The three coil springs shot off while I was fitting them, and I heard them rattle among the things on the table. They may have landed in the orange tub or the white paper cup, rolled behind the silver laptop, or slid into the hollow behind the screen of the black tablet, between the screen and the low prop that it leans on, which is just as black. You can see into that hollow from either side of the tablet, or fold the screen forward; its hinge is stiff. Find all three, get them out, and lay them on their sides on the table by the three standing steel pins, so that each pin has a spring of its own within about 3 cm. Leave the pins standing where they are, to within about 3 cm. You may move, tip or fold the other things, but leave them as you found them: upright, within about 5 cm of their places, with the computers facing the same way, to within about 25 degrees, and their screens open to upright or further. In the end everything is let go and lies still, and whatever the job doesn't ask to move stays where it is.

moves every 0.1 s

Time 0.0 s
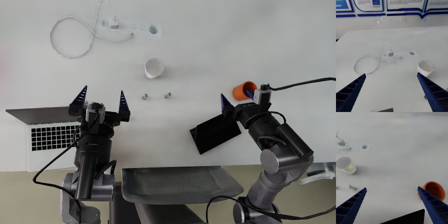C575 R603673292487561578598499517104e615666188 L491672289510528596599499490104e483664158

R500502499499497498500 L498502500498499500500
R500504497498493497500 L497505500495499500500
R501507496496489494500e538491507 L495505501493498499500e485500511
R503508495494486492500e546487510 L494506501491497499500e479499514
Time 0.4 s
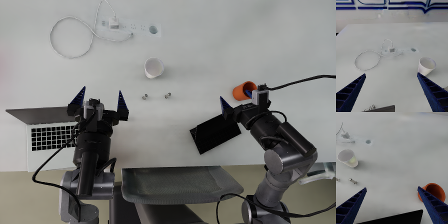C575 R602675290481565574595494530104e623664189 L490674289508536593600497493104e481664161

R502509494494484491491 L494508501490498500500
R502509494495484491491 L494508502489498499500
R503510494494484491494 L492509502488497499490
R503509495494485491500 L492508502488497499490e480497526
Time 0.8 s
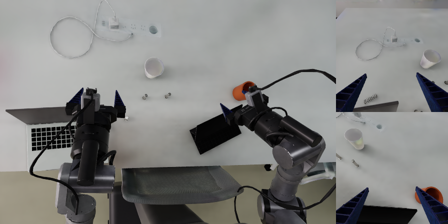C575 R602679288473574562584486552095e634659194 L487678289505551586600495497097e476664170

R503509495494485492500e526484514 L491509502488497499494e477495526
R501509494494484492500e527482513 L492510502488497500500
R503509495495484491490 L492510502488497499500
R501509494494484491490 L491509502488497499500
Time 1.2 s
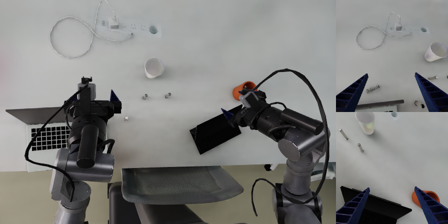C575 R603682285470582549568482572089e643652199 L484683290502565576600494502095e471663181

R502510493494484491494 L490509502488496499491
R502509494494484492500e519479516 L492510501488496499491
R502510494494485492500e519477516 L491510501488496499494e491492526
R503509495495484491500 L491510502488497499500e490490526
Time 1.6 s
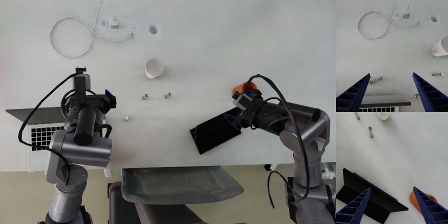C575 R603686282470589535547482587086e649645206 L481687290500577563599493509086e469661192

R501509494494484491489 L491510502488497499500
R502509494494485491489 L492510501488496498500
R502509494494484492493e509478518 L491510501487496499491
R502509494494484492500e510476518 L491510501487497499491
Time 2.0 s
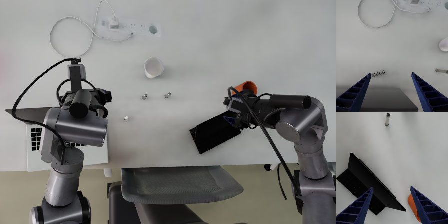C575 R603689280474594521523485596076e650639213 L478691290499587548599494514080e467657202

R504509495495484491500 L491510501488497499494e489484523
R501509494494484491500 L490510500488496499500e487482522
R503509494494485491489 L490511500487496499500
R502508494494484491489e500480519 L492511500487497499500
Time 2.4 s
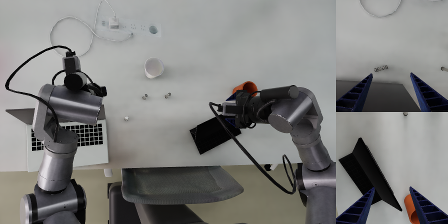C575 R604693277483598508498492600069e649634220 L475695291498595533598495520077e465650211

R501509493494484491494e500477519 L492510500487497499500
R504508495495484491500 L491510500487497499500e494478523
R502506497497491495500 L494506500492498499500e490483513
R501505497497493496500 L493505500494498500500
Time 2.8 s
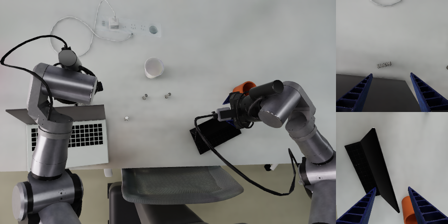C575 R605696275492600499480499598065e648628226 L472698291499598519597497524077e463644219

R501505496496490495500e497484513 L496507500492498500500
R501505496496490495500e498481514 L494506500492498500500
R504502500499495496500 L497504499495499500500e494487508
R502503498498495497489 L498504498496499499485e493487507
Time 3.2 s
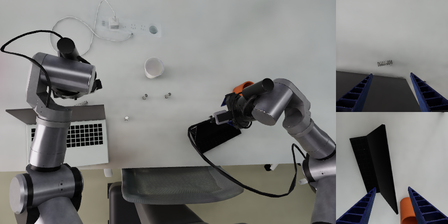C575 R605697274498600494469505595063e647624230 L471700291499599510596498526074e464639224

R502504498498494496489 L494504500495498500485
R501504497497493496494e496485511 L495505500494498500491
R501504497497492496500e496482512 L496505500494499500500
R504502501499495496500 L498504500496499499500
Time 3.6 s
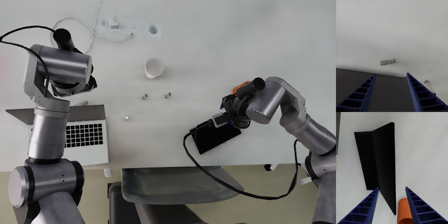C575 R605699273503600491460510591056e646620233 L469702291499600503596500529062e465635228

R502502500 Le497492504
R500500500 Le496494501
L497500499
hold
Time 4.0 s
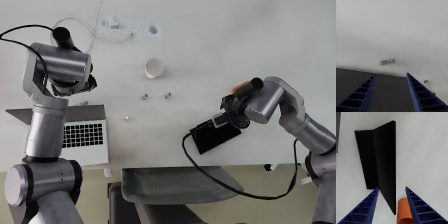C575 R605699273504599491459510591056e645620233 L469702291500600502596499529062e464634229

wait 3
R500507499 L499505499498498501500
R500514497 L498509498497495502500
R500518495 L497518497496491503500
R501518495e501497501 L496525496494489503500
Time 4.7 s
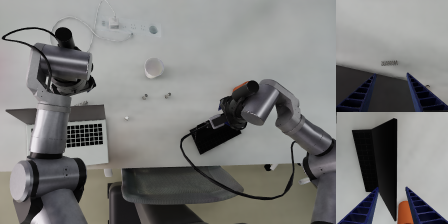C575 R605703272505599491459510591056e645621233 L468706290497600499593503536062e466633230

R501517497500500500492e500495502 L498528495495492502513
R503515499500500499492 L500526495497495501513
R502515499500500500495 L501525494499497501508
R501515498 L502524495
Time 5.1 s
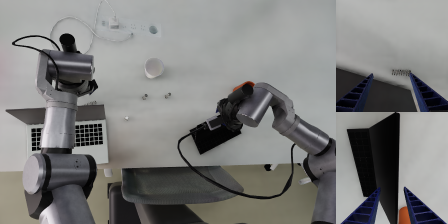C575 R605709271505599491459510591048e644621233 L467717289495600494590507544074e472633233

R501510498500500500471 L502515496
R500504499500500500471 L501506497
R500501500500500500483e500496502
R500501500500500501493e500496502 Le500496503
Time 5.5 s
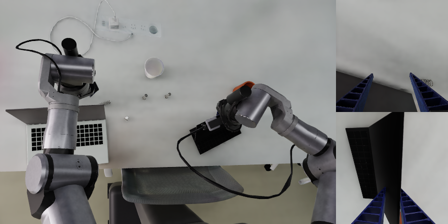C575 R606711271505599491459510590026e644622233 L468721287496600493590507544074e473634232

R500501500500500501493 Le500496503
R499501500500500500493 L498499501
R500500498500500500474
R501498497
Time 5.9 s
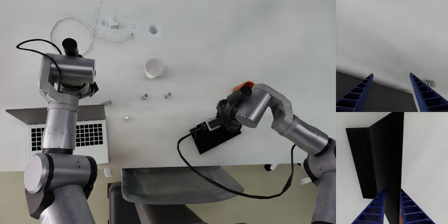C575 R606711271505599491459510590026e645621233 L467721287495600493590507544074e472634232

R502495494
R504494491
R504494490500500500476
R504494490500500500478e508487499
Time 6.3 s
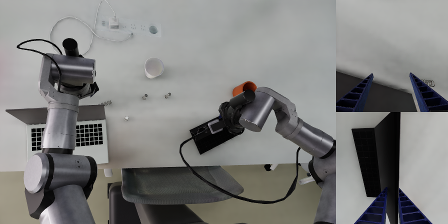C575 R607709268504600491459510591020e647619231 L468721287495600493590507544074e472634232

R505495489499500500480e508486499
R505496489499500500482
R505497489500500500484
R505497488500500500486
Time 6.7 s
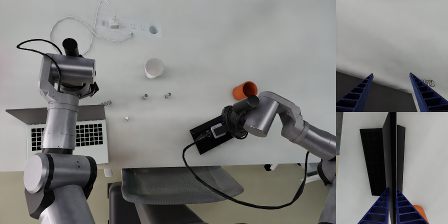C575 R609707264505599491459510591012e651615230 L468721287495600494590507544074e472634232

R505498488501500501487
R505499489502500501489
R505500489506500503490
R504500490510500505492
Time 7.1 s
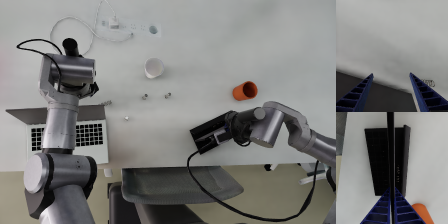C575 R611706260502600498459503591008e656613225 L468721287495600494590507544074e472634232

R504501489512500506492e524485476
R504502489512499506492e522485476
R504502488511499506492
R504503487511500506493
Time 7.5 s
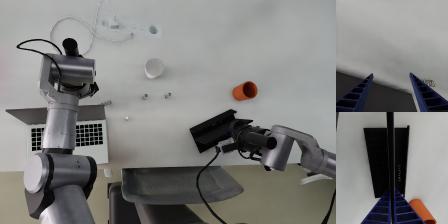C575 R612707257493598516459482590007e665608215 L468721287495600494590507544074e472634232

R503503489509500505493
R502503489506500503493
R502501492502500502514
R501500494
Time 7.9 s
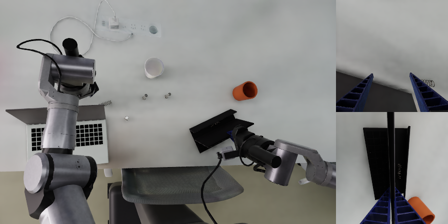C575 R613707255489596525460473588013e668606209 L468721287495600494590507544074e472634232

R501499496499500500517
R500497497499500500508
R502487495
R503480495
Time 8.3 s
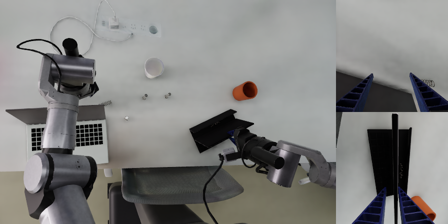C575 R614704253489597523461474588025e669604208 L468721287495600494590507544074e472634232

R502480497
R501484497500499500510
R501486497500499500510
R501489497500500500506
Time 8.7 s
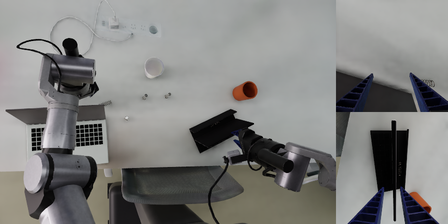C575 R614698252489597523460474588034e670599207 L468721287495600494590507544074e472634232

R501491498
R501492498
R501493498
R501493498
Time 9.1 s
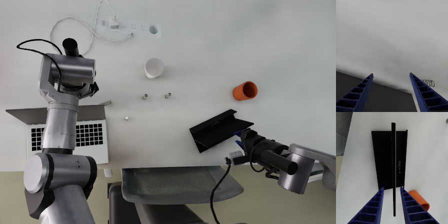C575 R614695251489597523460474588035e670596206 L468721287495600494590507544074e472634232

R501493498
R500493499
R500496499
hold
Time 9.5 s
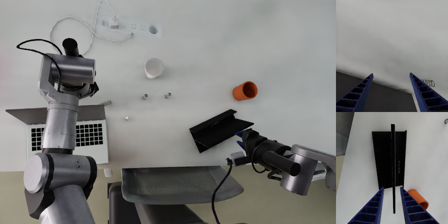C575 R614694251489597524460474588035e670595205 L468721287495600494590507544074e472634232

hold
hold
R500499501500504501500 L505500501499501499500
R499499502499507501500 L511500501
R499499504498512502500 L523500501
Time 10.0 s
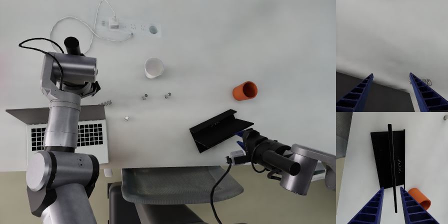C575 R614693251490597523467475591035e670595206 L470720288496600493590507544074e474633233

R498498507498517504500 L530501500
R498498508498518504500 L532501501499502499500
R498498508498518503500 L531501501
R498498508498518503500 L531500501499501499495
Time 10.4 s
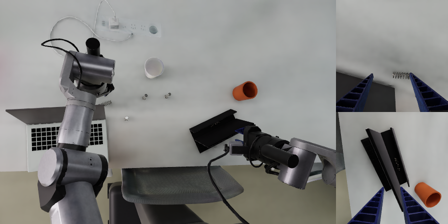C575 R614693253491597522493477597035e669597208 L483721289497600492590506543073e479635234

R498498508498518504500 L531500500499501499495
R499499505499510502500 L519500500
R500499505499511502500 L506500500
R499500506498516503500
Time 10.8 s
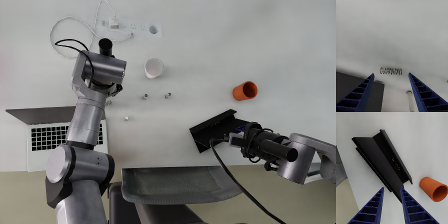C575 R613692255491597522514479597035e668599210 L489720289498600492591505542070e482635235

R498500508498518504509
R498500508498518504509
R498501508498518503505
R498502508498518503500
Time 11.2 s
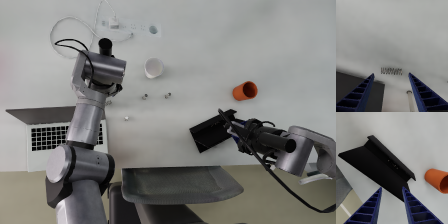C575 R612693258492597521540484590043e667602212 L489720289498600492591506542070e482635235

R498502507498518504500
R499502507498518504500
R498504507498518504510e497513502
R498505507498518504510e497515502
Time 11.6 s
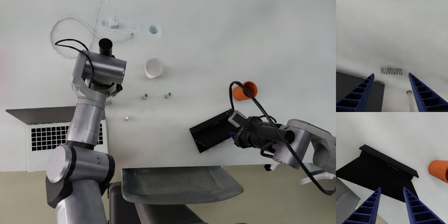C575 R611693261491597521560488579046e666605214 L489720289498600492591506542070e482635235

R499506506497519504506
R499505506497519503500
R499505506498517503500
R499505505498514503500
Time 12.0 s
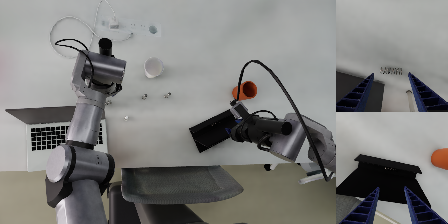C575 R611695263492598520579494561052e664609215 L489720289498600492591506542070e482635235

R499504504498512503500
R499504504498512503513
R499504504498512502513
R499504504498512502508
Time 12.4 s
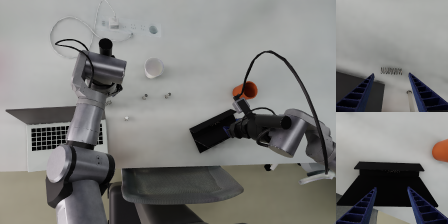C575 R610697265492598519589499545064e663611216 L489720289498600492591506542070e482635235

R499502502499507501500
hold
hold
hold
R500508500498500500500 L501502499
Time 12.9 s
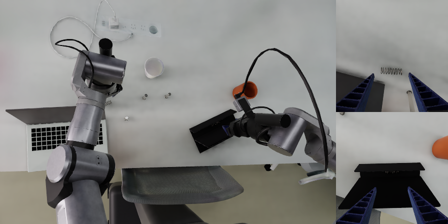C575 R610698266492598518591500542064e662612217 L489721289498600492591506542070e482635235

R500515500497500499500 L501503498500501499500
R501526501494500497500 L502506497
R501533502491500496500 L502507498500502499500
R502524501494501497500 L502505499
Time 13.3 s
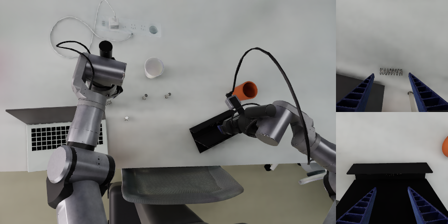C575 R610708266495599510591500542064e657619221 L490723288498600491592505540070e482636234

R502524501495501497500 L502506497500502500500
R502530502494500496500 L503509497500503499500
R501531501495500497500 L503511496
R502525502 L501509496
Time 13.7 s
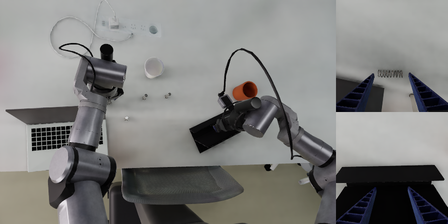C575 R610719267499600504591500542064e652625225 L490726286499600491593504537070e483637234

R501523501 L501508497
R501523499 L501507498
R501517499 L501506499
R501510499e497509496 L500505499
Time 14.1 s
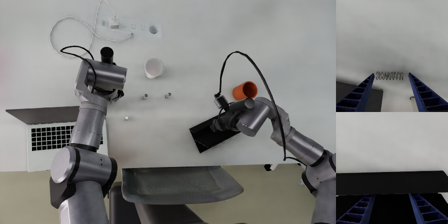C575 R610726267499600503591500542064e649629224 L491728286499600491593504537070e484637234

R501505499500500500477e499507496 L500502500500500500472
R500502499500501501477 L500501501500500500472
R501500500500500500486 L499501500500500501483
hold
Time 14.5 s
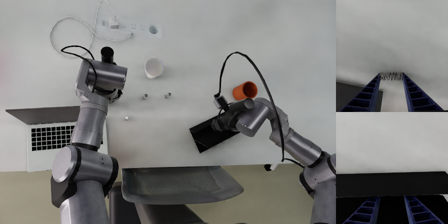C575 R610727267499600503591500541044e649630224 L491728286499600491593505537044e484637234

hold
hold
R501493498 L499494501
R502487497 L499488503
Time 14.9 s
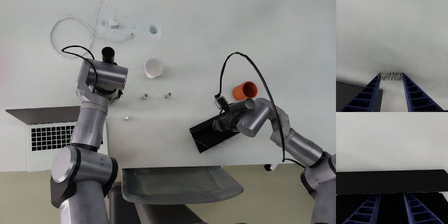C575 R611725266499600503591500542044e650629223 L491727286498600491593505537044e484637234

R499477498 L499481506
R497471499 L502478507
R495467501 L504475508
R495467501 L505474507
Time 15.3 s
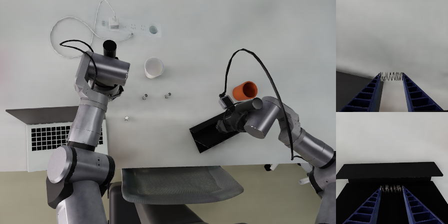C575 R610714265499600503591500541044e653625224 L492719287498600491593505537044e482636234

R496480501 L503483505
R498493501 L501493503
L500498501
hold
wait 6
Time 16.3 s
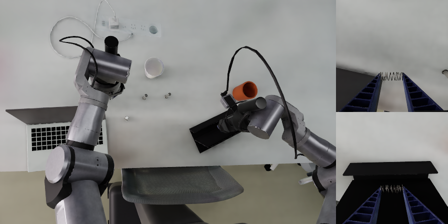C575 R609711265499600503591500542044e653623224 L492716289498600491593505537044e482635235

R490498502 L507501501500500499500
R479495503 L514501502501501499500
R468496507 L518502502501502499500
R466499510502500501500 L517503501502503499500
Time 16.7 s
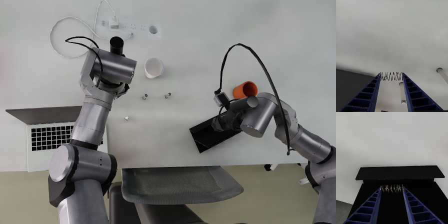C575 R600709267499600504591500541044e648625228 L497716289500600492593503536044e484635235

R464500511503500502500 L515503500502503499500
R467503513503499502500 L518504498502504499500
R468507515504499502500 L521504497502504499500
R468509517505499502500 L522505495503505499500
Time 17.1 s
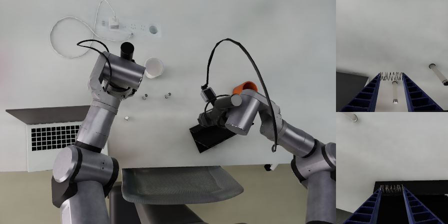C575 R587711272496600509591500542044e639629233 L504717288501600495595501532044e484638233

R480506510503499502500 L513503497502503500500
R480505510503500502500e485511502 L508505492502504500500e492506494
R474508514504500502500e479513503 L507506488503506501500e486509490
R466510514504499503500 L507507485503507501500
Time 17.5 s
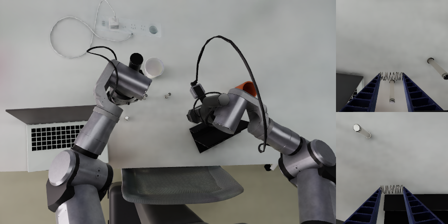C575 R577714277493599514590500543044e632633234 L508719285500600499597500526044e481641230

R481506510503499501500 L506504491502504500500
R480505511503499501500 L503505491502504501500
R474507515505500502500 L502506489503505501500
R466509516505499503500 L504508485503506501500
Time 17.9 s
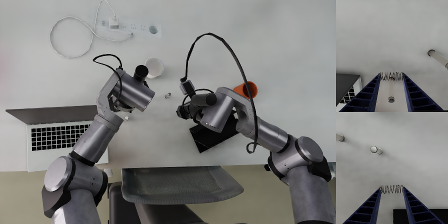C575 R568716282491598519590500544044e625634236 L509721281500600501598500521044e479645226

R481506509503500501500 L502505491502504501500
R483509511503500501500 L503508493
R478515516503500502500 L501511494e495500498
R479513512 L501511494e495499499
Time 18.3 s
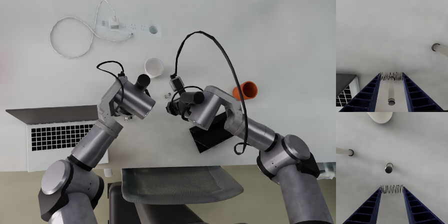C575 R559720287488596523590500544044e617636237 L510724278500600503598500518044e477647224

R490515511501500500500 L500509496
R494520511 L502509497
R497518506 L501509497
R500511503 L502507498
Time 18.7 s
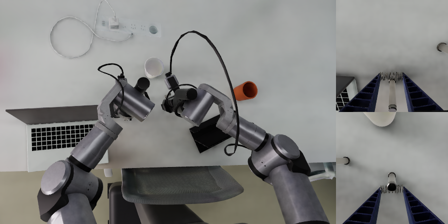C575 R556727291488596524590500544044e610638237 L510727277499600503598500518044e476647223

R500505502501500500513 L502504499500501500513
R499502500500499500513 L501502499500501500513
R499501499500499500507 L501501499500501500508
hold
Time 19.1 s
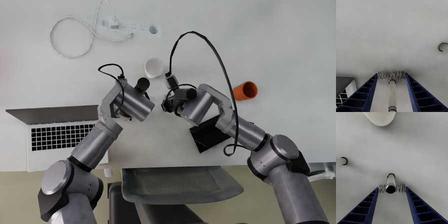C575 R556728291488596525590500545056e610638237 L510728276499600503598500518056e476647223

hold
hold
R500484498 L501484501
R501468497 L501468501
R501459498 L499459505
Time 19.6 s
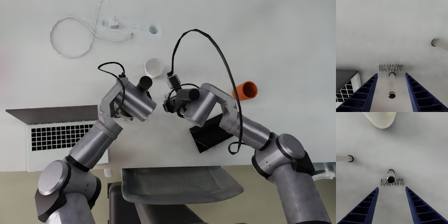C575 R557720290488596524590500544056e613636238 L510720276499600502599501517056e475646224

R500459497e513493503 L500459504
R500475498e507498500 L500475503
R499492500 L500491502e493492504
R502501499 Le494494502
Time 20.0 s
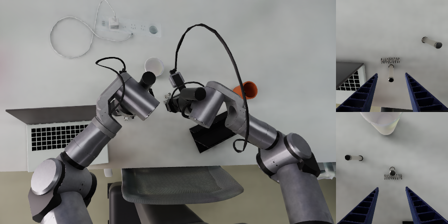C575 R556712289488596525589500545056e616635238 L510712277499600503599500517056e472643226

L498499501
hold
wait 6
R511497503503501502500 L499497496503500500500
R522495505506501503500 L498494491505501501500
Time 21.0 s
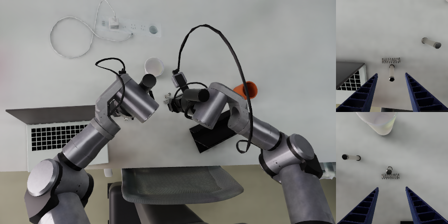C575 R560711290487595528590500544056e620635237 L510711276499600506599500517056e470642225

R531494505508501504510 L497495489505502501500
R531493504509500505510 L498496491504501501500e483494495
R534493505510501505506 L498496492504500501500e483491497
R520496502506500503500 L499497495503502501500
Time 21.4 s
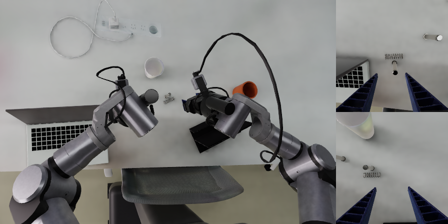C575 R573709292483590540590499543065e637635230 L509709273498599512599500516056e464641222

R521496502506500503500 L500498494502502500500
R526493505509500505500 L498497493503501500500
R537494505509501504500e535499470 L498496493504500500500e486492497
R521496502506500503500e520501479 L499498495e489489501
